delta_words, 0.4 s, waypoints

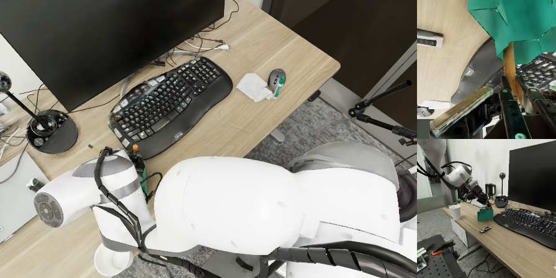R -210 728 314, 18 75 63, -94 -7 35, 14. Camera 857, 1 89 45, 100 -1 0

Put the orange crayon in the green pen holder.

R left 16 down 14 away 1 tipaway 1 tipleft 1 close 11
